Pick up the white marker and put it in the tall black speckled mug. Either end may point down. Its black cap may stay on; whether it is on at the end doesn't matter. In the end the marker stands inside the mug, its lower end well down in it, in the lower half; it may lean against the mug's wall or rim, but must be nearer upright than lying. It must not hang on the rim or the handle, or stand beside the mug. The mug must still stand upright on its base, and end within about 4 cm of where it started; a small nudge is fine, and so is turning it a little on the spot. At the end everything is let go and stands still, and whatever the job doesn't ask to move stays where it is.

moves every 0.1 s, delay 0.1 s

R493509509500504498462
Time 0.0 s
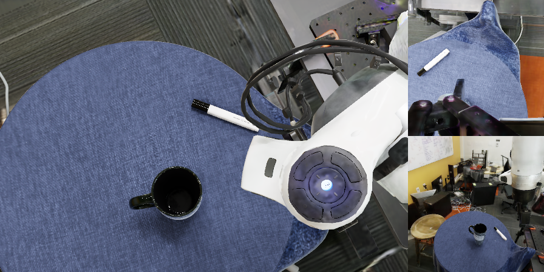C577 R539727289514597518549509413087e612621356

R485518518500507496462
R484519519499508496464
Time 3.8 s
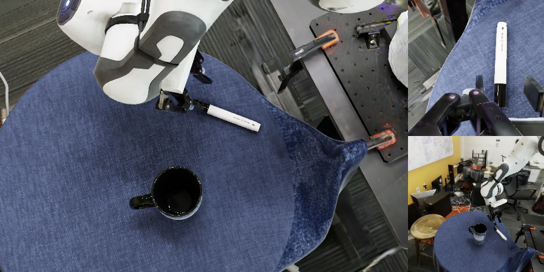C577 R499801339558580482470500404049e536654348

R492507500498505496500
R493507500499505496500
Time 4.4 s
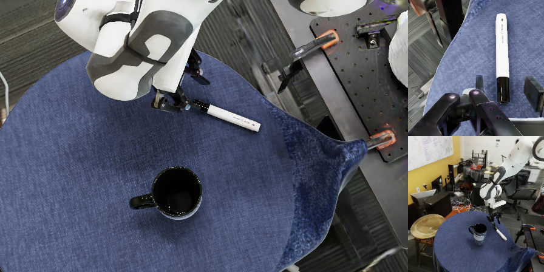C577 R498805340559578479466500406049e532659349

R495497498499503498500
R495497498500503498500
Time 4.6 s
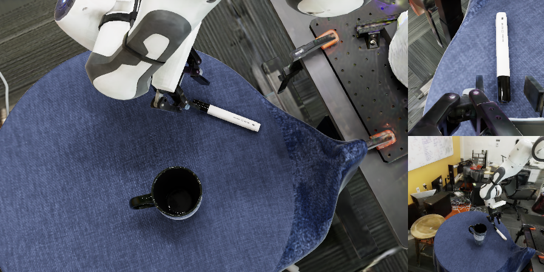C577 R498806340559578478466500406049e532659349

R496496498500503498500
R496497499
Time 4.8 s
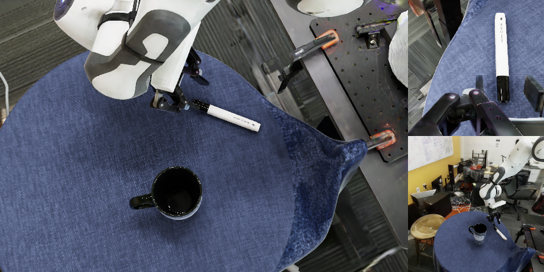C577 R497805339560577478465500406049e532659350

R497499500
hold
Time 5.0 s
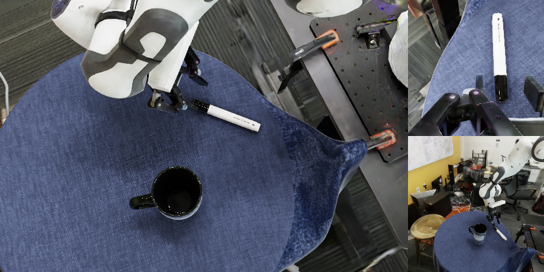C577 R497805339560577477464500407049e532659350

hold
hold
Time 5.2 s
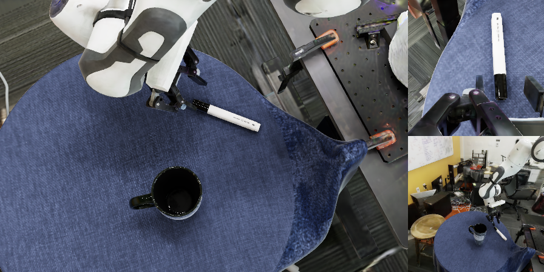C577 R497805339560577477463500407049e532660350

hold
hold
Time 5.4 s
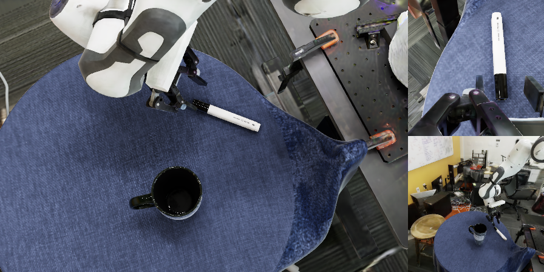C577 R497805339560577477463501407049e531660350

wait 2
R503507497
R504513495
R505515495
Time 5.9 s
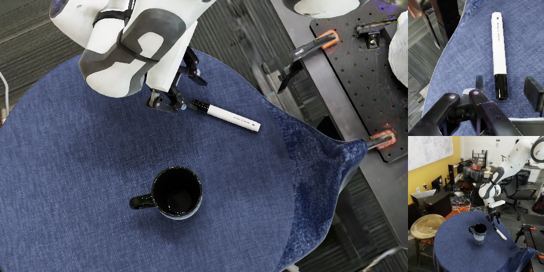C577 R497805339560576476463501407049e531661350

R504518494
R501519494
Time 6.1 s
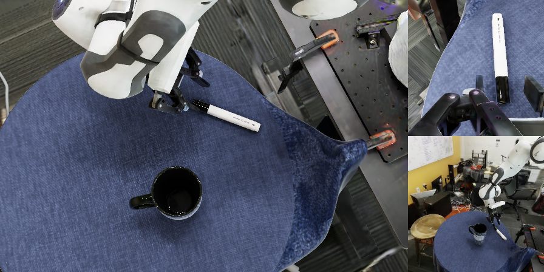C577 R499807339561575476463501407049e531662349

R499518495
R498517495
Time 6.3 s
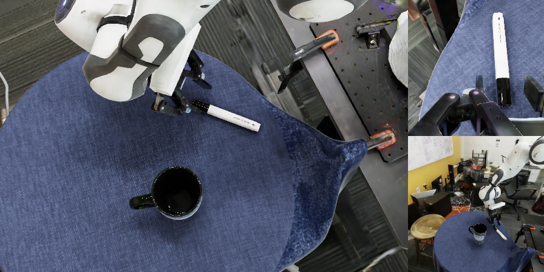C577 R499809338562575476463501407049e530663349

R498516495
R497512496
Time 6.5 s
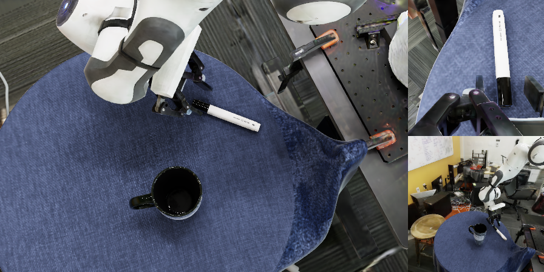C577 R499811338562575476463501407049e529664349

R497512496500499503500
R497513497500499503500
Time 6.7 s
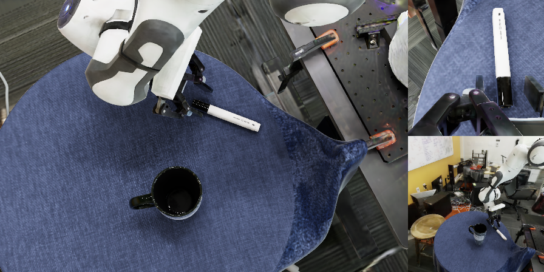C577 R499812338562575476463501407049e529665349

R497511497500499503500
R497509497
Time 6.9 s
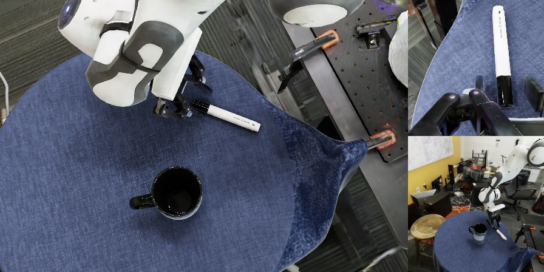C577 R499813338561575476463502407049e529665349

R497507497
R497506497
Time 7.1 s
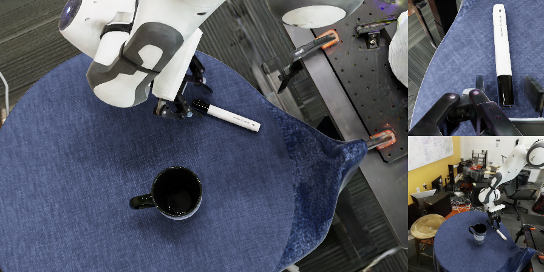C577 R499813338561575477463502407049e528666349

R498504497
R499503498
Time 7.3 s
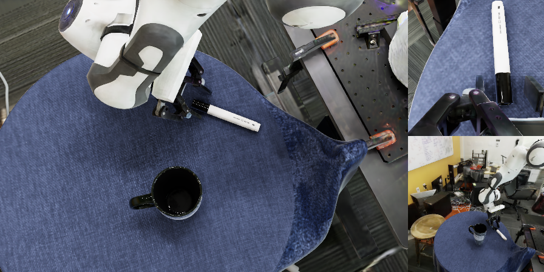C577 R499814337560576477463501407049e528666349

hold
hold
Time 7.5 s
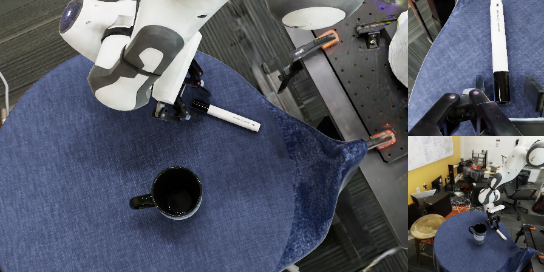C577 R498815337560577477463501407049e528666348

hold
hold
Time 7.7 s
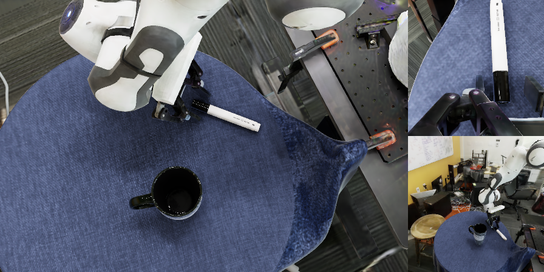C577 R498815337560577477463501407049e528666348

hold
R501499501
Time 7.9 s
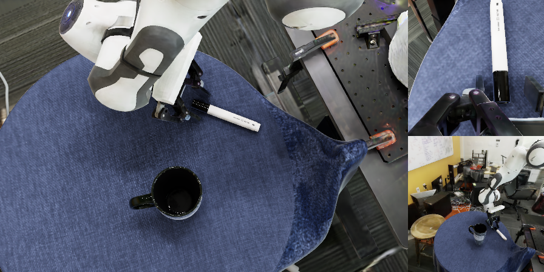C577 R498815337560577477463501407049e528666348

R501499501
R501499501
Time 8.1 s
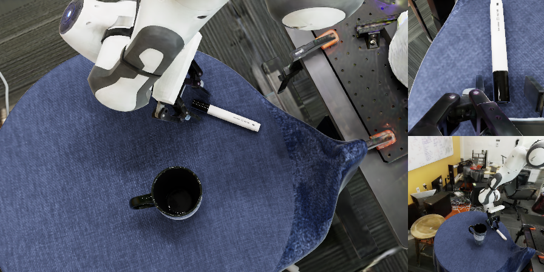C577 R498815337560577477464501407049e528666348

R501499501
R501499501
R501499501
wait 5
R500498501499500500460
R500498500499500500460
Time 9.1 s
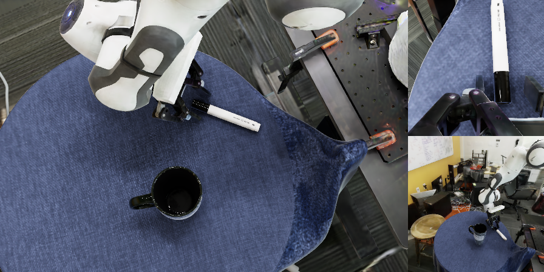C577 R499815337560577477464500407047e528666348

R501498500500500500460
R501498500500500500462
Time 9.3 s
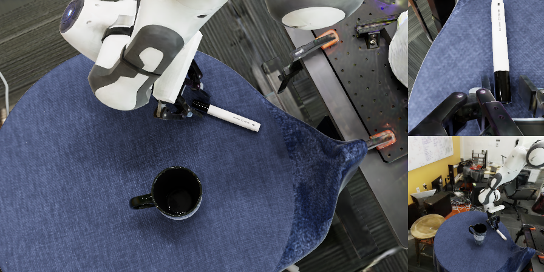C577 R498815337560577477463500407028e528666349

R500487499501501502471
R500476498502501504480
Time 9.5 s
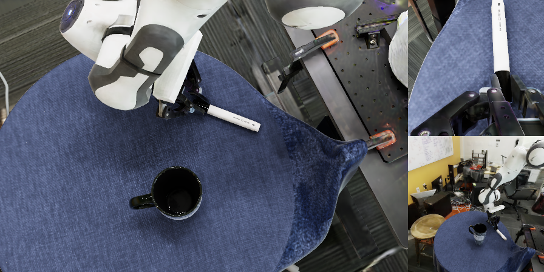C577 R499815337560577477463500407015e529666349

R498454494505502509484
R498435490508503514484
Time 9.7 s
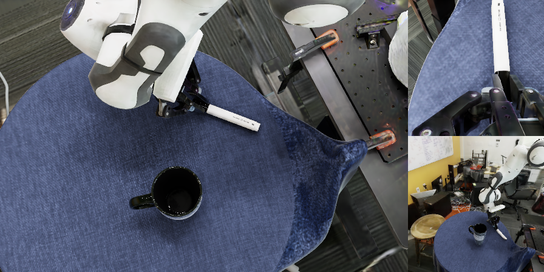C577 R498812337557579477463499407015e531662349

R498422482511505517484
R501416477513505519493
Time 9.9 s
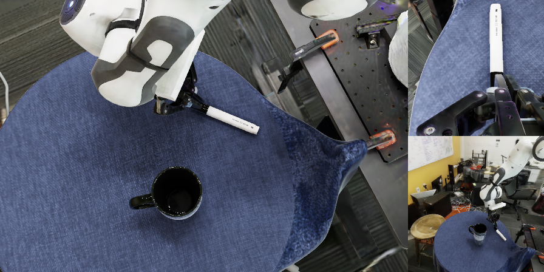C577 R496805336553582478462499407003e534656348

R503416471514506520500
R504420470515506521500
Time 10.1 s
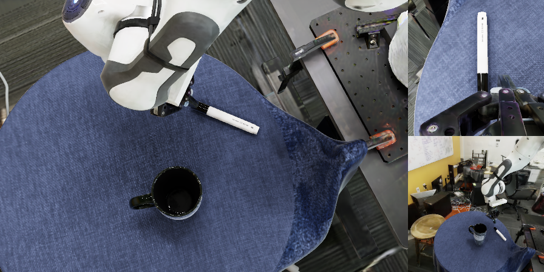C577 R494791331541589481459500409000e546643345

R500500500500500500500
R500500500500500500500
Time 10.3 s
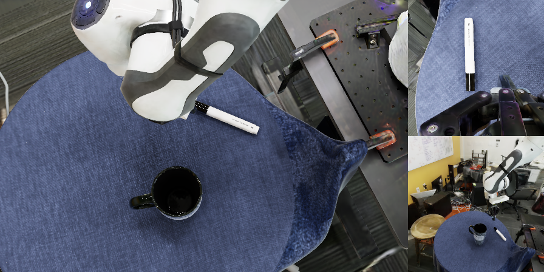C577 R494780325533593485458500409000e554636344

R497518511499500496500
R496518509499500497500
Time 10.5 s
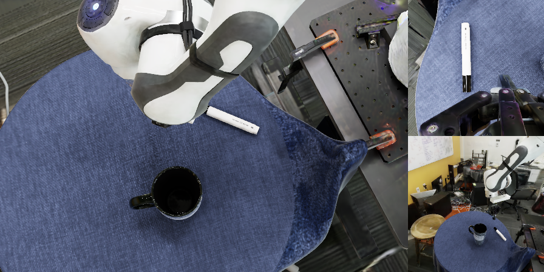C577 R495782327535592484457500410000e555635344

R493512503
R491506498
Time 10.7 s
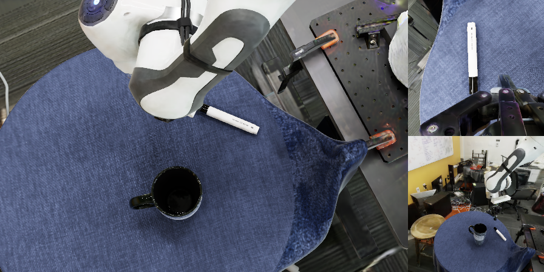C577 R496784329536592484457501410000e554636345

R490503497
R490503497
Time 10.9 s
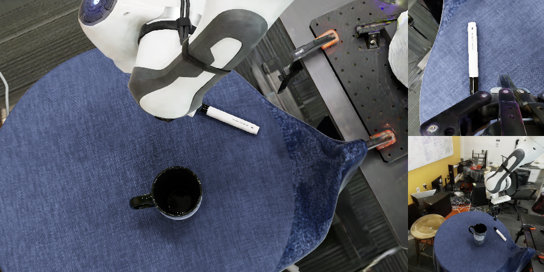C577 R495784329536592484457501410000e553637345

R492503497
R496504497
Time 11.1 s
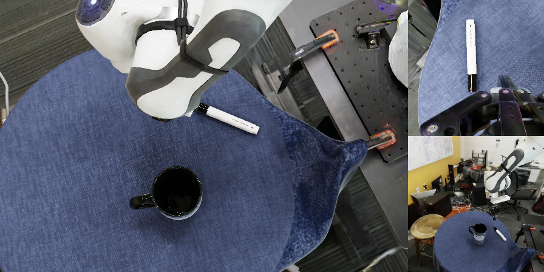C577 R494784329535592484457500410000e553637344

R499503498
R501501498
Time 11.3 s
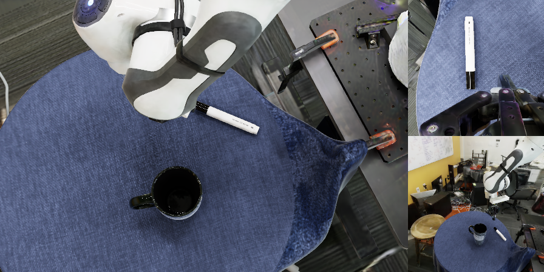C577 R493785328535592484457500410000e552638344

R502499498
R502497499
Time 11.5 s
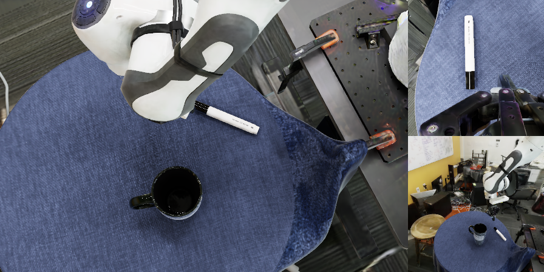C577 R493786328536592484458500409000e551638344

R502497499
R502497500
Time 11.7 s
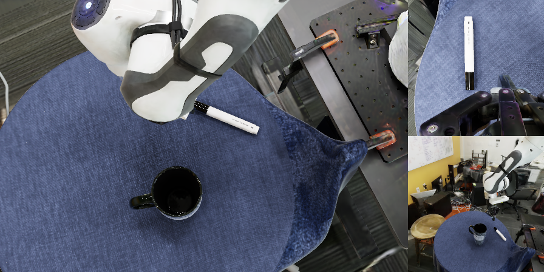C577 R493786328536592484458500409000e551638344

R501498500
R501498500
